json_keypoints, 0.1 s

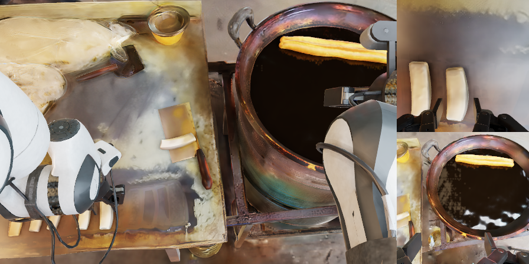R 349 -302 444, 49 0 -87, -1 -100 0, 90. L 248 221 31, -15 -3 -99, 21 -98 0, 48. Camera -3 -42 970, 47 3 -88, 6 -100 0
{"right": {"points": [290.0, -302.0, 548.8, 349.3, -247.1, 444.5, 348.5, -356.7, 444.1]}, "left": {"points": [266.0, 225.4, 149.8, 255.1, 188.3, 31.3, 240.9, 254.3, 31.1]}}

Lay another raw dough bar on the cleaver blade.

{"left": {"points": [266.1, 225.6, 147.8, 254.3, 188.6, 29.4, 240.3, 254.3, 29.3]}}
